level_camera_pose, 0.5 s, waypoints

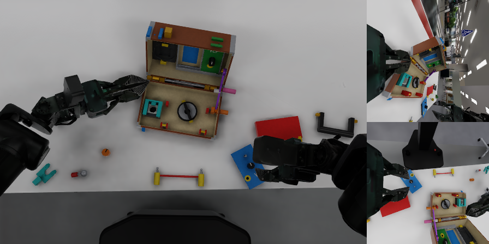R 200 769 36, -31 95 3, 15 2 99, 30. L -88 807 244, 87 32 39, 40 1 -91, 0. Camera 843, 2 98 17, 100 -2 0
R550692259469595503515502599030 L478702311587532539540501409000

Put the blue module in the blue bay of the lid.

R551692256474597502505500600030 L477705309586535538541500409000
